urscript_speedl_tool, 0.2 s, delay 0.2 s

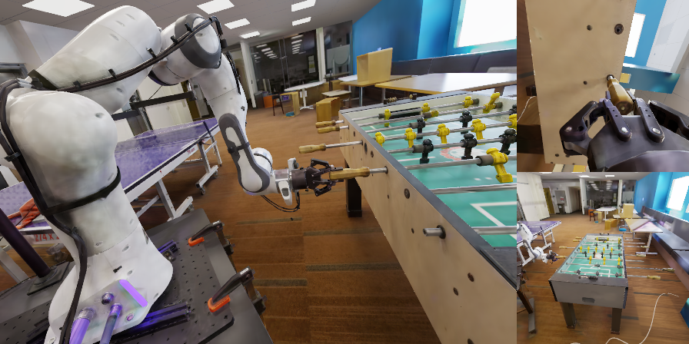R 218 343 649, 98 -2 -17, 0 -99 14, 37. Camera 417, -8 40 92, 98 19 0

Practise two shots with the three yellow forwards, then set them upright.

speedl(in_tool([0.001, -0.001, -0.165, 0.01, -0.01, 1.19]), a=5)
rq_move(255)
